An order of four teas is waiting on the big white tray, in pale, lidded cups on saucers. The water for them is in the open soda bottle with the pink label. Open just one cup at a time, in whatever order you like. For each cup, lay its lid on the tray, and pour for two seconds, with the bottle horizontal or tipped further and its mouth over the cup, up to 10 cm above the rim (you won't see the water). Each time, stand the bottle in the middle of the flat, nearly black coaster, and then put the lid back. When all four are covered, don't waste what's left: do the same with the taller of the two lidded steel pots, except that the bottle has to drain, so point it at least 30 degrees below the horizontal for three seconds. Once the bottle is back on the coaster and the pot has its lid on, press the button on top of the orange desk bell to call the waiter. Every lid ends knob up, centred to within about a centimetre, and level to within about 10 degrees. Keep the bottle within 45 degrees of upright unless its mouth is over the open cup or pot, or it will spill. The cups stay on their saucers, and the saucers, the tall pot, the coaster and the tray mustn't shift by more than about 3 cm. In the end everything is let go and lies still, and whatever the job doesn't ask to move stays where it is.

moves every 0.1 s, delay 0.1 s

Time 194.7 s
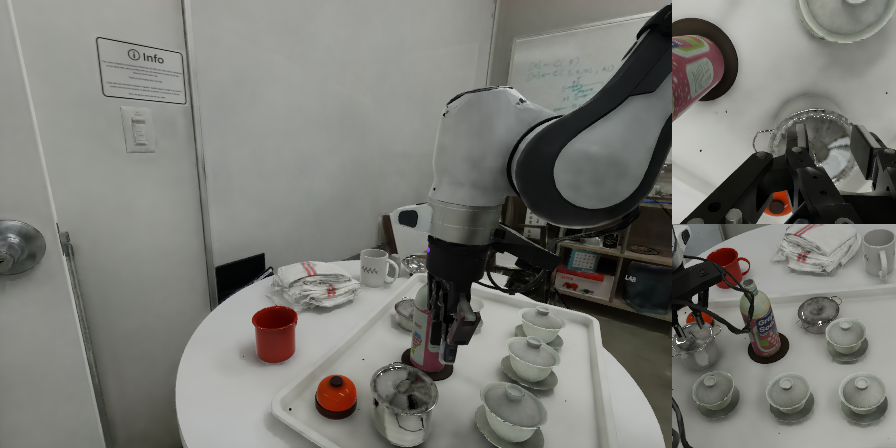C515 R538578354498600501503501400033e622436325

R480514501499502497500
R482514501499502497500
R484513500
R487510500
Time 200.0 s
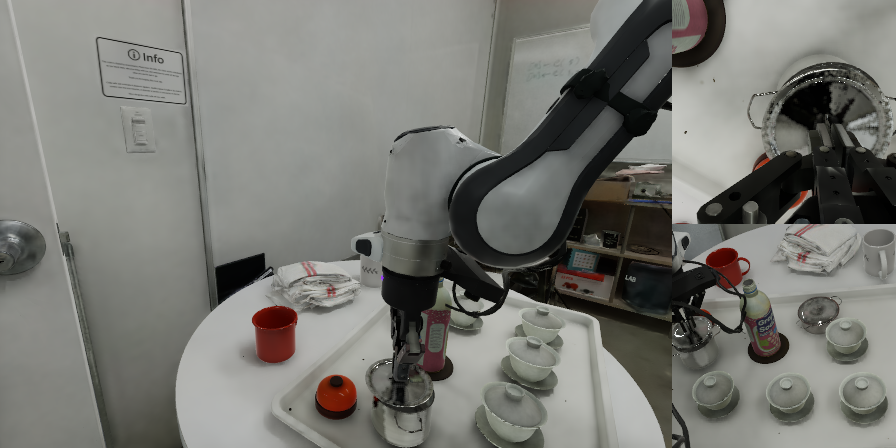C515 R524587355498600501500501400003e613449326

R510487496
R511491495499500497496
R512492495499500497496
R511492495499500497496
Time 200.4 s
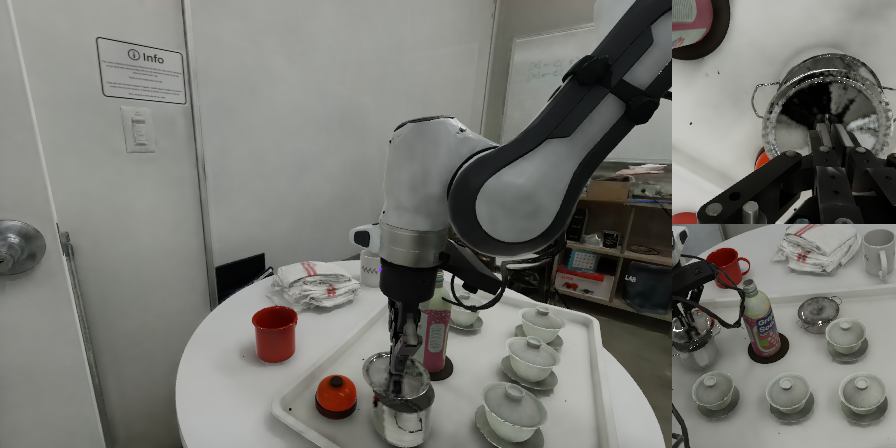C515 R524585355498600501500501400003e613447326

R510492496
R507493497
R504495498
R502498499
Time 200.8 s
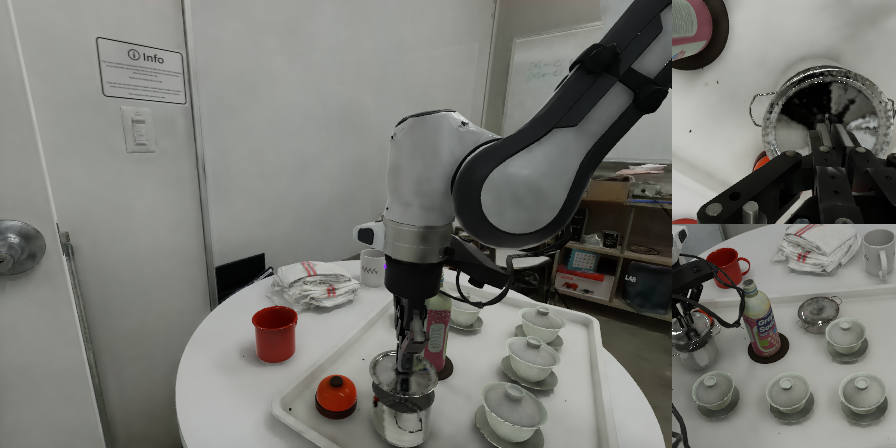C515 R526583354500600500500500400003e614446326

hold
R499502500
R498503500
R498502500
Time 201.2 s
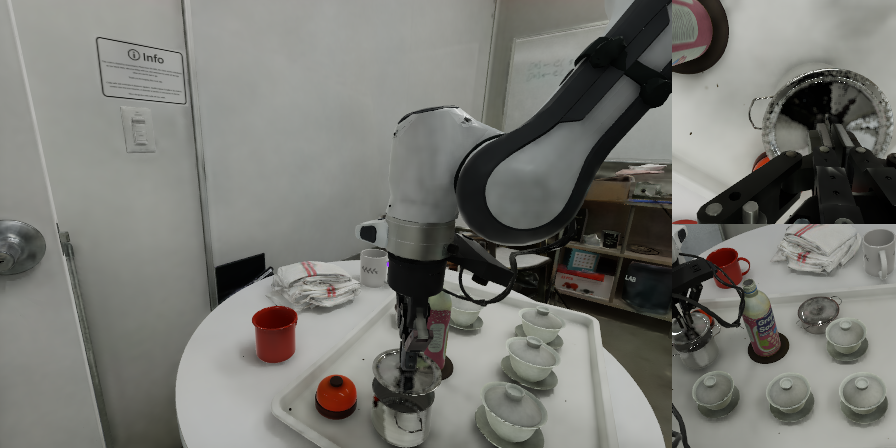C515 R527583353500600500500500400003e615445325

R497502500
R497502500
R497502500
R498502501
R498502501
R498502501
R504502491500497500496
R510502482500495500496
R518501470500491500496
R524499462501487501496
R528495460502485501496
R531493459502483501496
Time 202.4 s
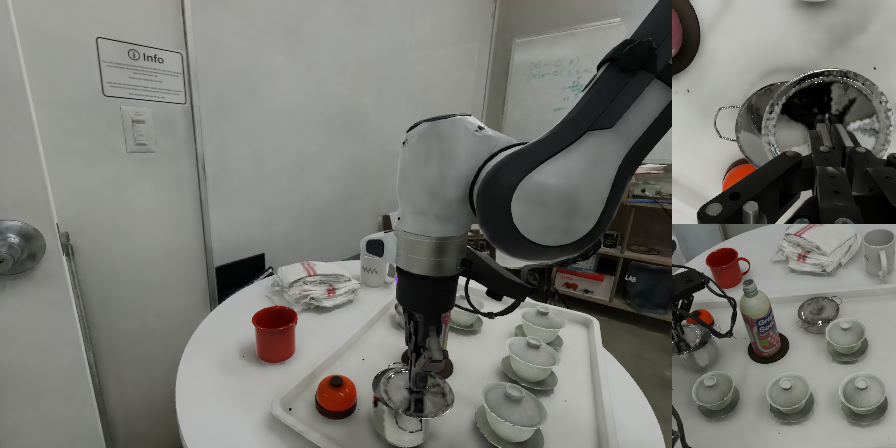C515 R530585345501600498506498400003e615444324

R532493460502482501496
R533495460502481501496
R527495472502485501496
R529500474502485501496
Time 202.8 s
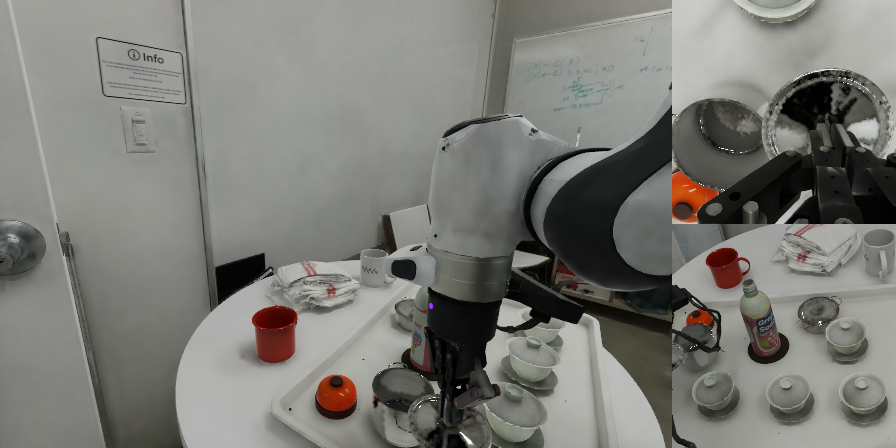C515 R538586331501600499522498402003e618439319

R531504476501484502496
R534507474501482502496
R539513479501481502496
R542516485502480501496
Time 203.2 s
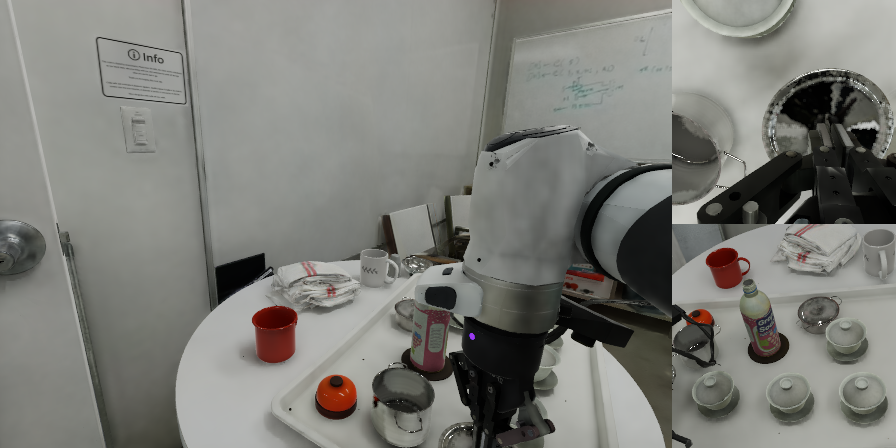C515 R545590324501600498533498406003e619437318

R540517491502481501496
R535517498501484502496
R528517503501486502496
R522517507501488502496
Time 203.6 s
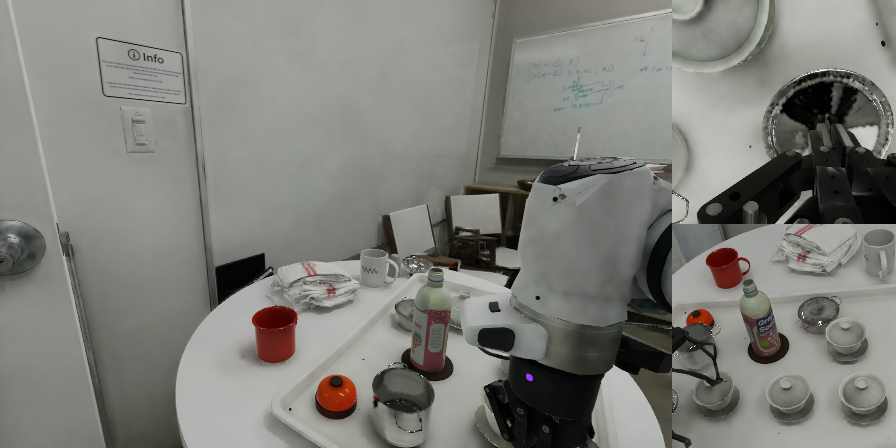C515 R557596320501600499548498412003e618437318

R517517508501490502496
R513515508501491502496
R509512507501493502496
R506510506501494502496
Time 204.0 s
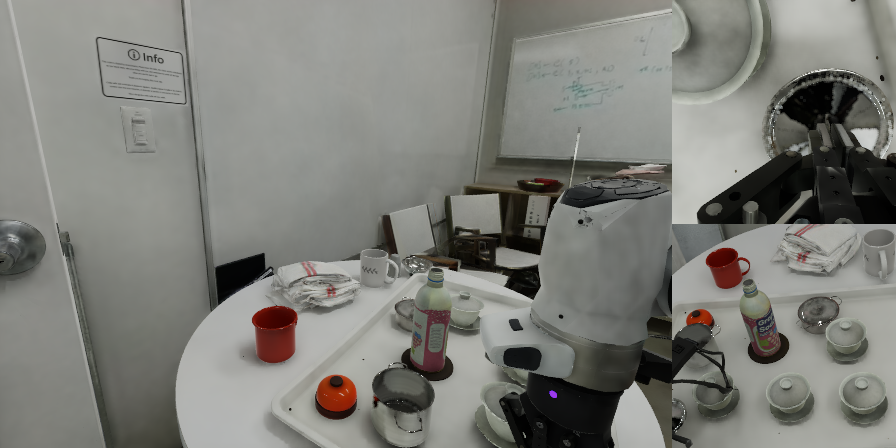C515 R561600321501600499553499415003e617439318

R504509506500494501496
R503509505500495501496
R503509505500495502496
R502510506501495502496
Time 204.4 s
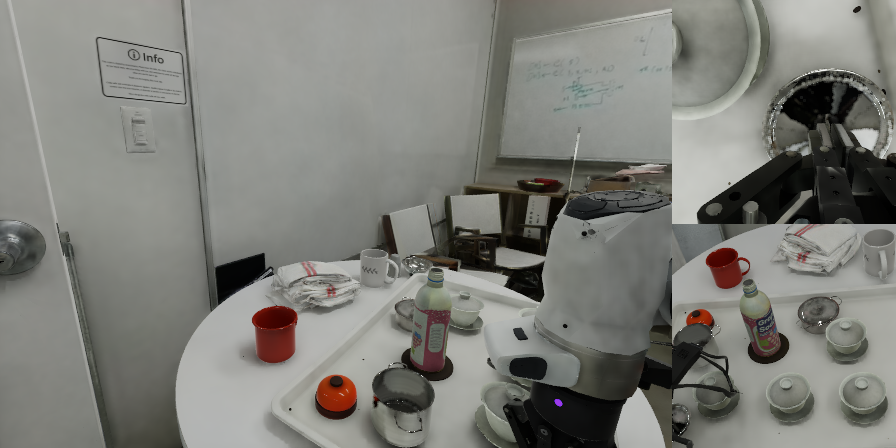C515 R563603321502600499555498417003e616441319

R501509506501495502497
R501507505501496502496
R499504505501496502496
R499502504501496501497
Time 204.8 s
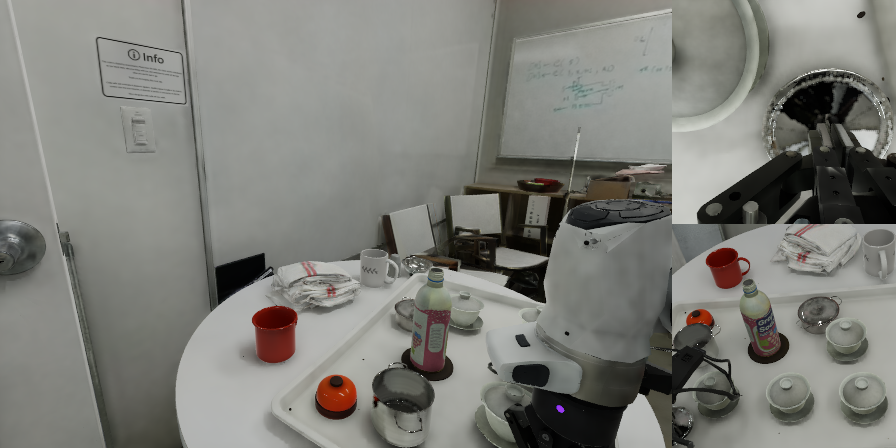C515 R564605322501600499556499417003e615442319

R498501504501496501496
R498501504501497501496
R498501504501497501496
R499501503
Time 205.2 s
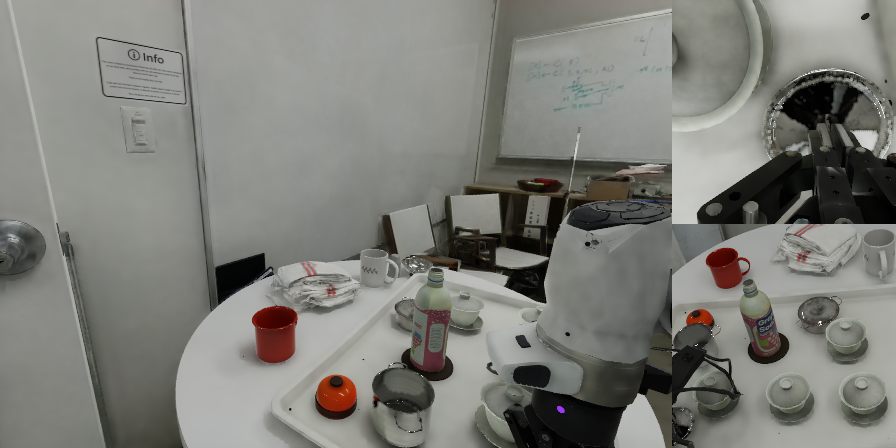C515 R564605322501600500557499418003e615442320

hold
hold
hold
hold
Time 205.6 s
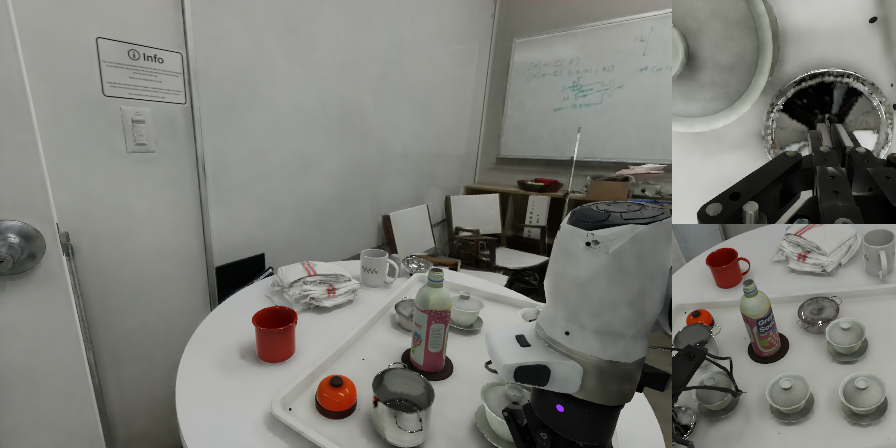C515 R564605323500600500559500419003e615442320

hold
hold
hold
R499500500500501500531
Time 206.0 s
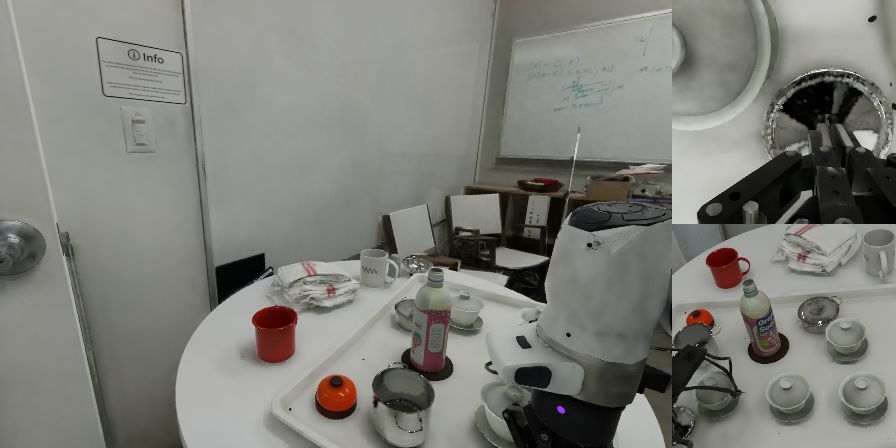C515 R564605323500600500559500419003e615442319

R499500500500501500531
R499500500500501500529
R499500500500501500520
R498489503501500499511
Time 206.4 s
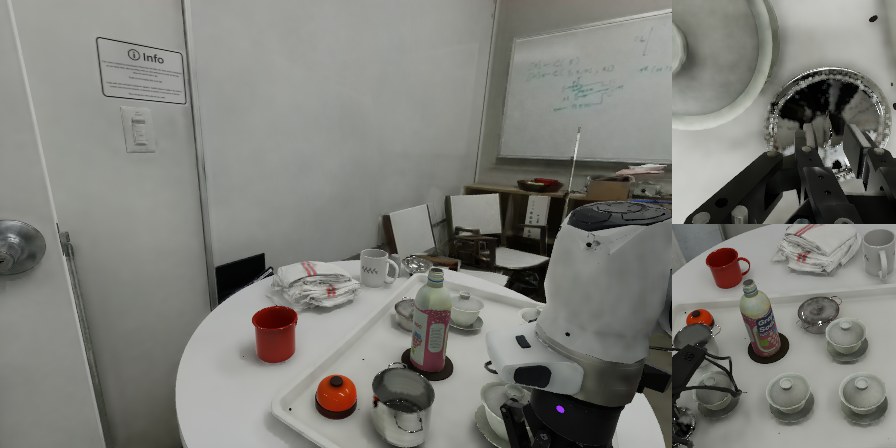C515 R564605323500600500559500419031e615442319

R497478507502500497500
R493465517507498492500
R491453526511497487500
R487446534515495483540
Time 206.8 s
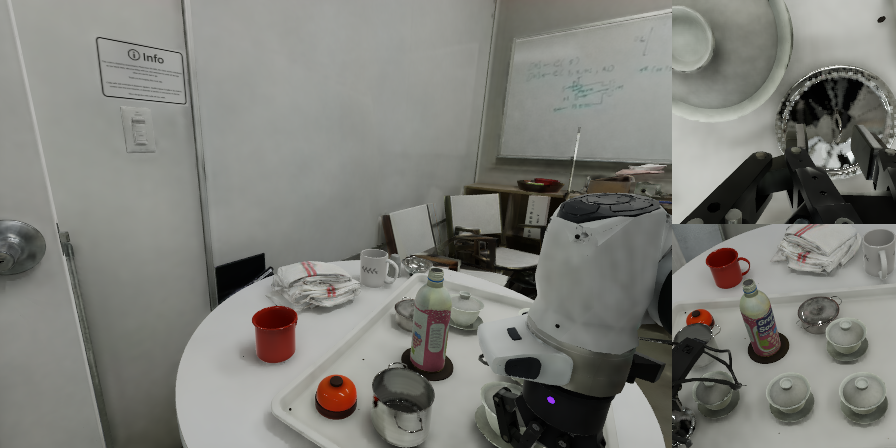C515 R561601327505600505560501420033e617440317

R485444538517495481540
R484449542519495480540
R484456546519495479539
R484466548519495480530
